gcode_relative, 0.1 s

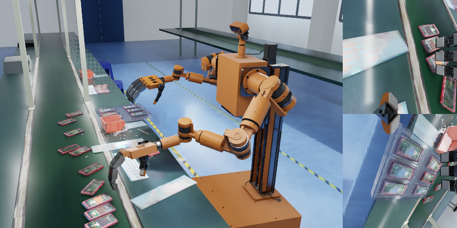R 459 -622 130, 1 -21 -98, -89 45 -11, 114, tips -129 -30 147, -227 -163 111, -205 -196 107, -177 -221 95. L 679 327 60, -24 14 -96, 59 81 -3, 114, tips -129 40 142, -208 171 112, -183 201 110, -152 224 100. Base. Camera 838 1683 872, -22 -91 -34, -97 24 0

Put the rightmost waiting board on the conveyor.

T2 G91 G1 X-12.8 Y-25.7 Z2.1 A0.1 B0.0 C-0.3 S114.3
